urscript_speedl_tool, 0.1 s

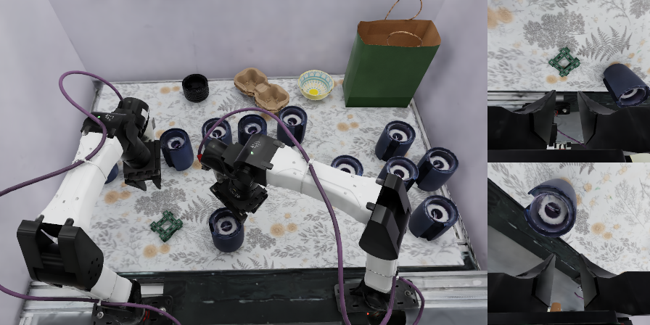R -18 778 354, -21 97 10, 69 7 72, 35. L -251 770 434, 5 98 21, 99 -7 9, 34. Camera 952, -2 84 54, 100 3 0

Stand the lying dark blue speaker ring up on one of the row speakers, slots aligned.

speedl(in_tool([-0.037, 0.126, -0.036, -0.08, -0.04, 0.42]), a=5) # right
rq_move(158) # right
speedl(in_tool([-0.068, 0.140, -0.002, -0.16, 0.17, 0.27]), a=5) # left
rq_move(160) # left
